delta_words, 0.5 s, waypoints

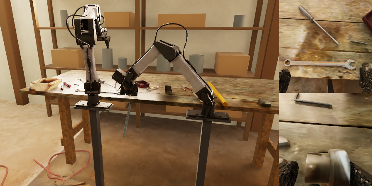R -64 419 1255, 2 59 81, 99 7 -8, 63. L -253 127 1344, 9 89 45, 98 0 -18, 94. Camera 435, 0 32 95, 100 0 0

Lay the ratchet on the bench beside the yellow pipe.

R right 3 down 1 tipright 1 close 63
